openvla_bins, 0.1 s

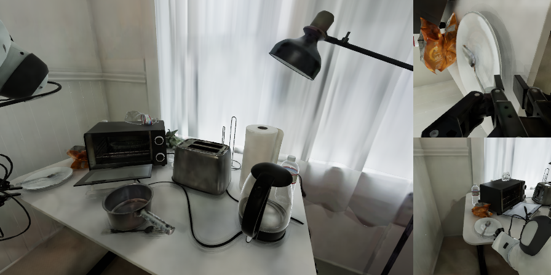R -721 204 634, 19 14 97, -13 98 -12, 17. Camera 460, 4 -94 -34

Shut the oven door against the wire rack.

137 129 126 127 126 127 35
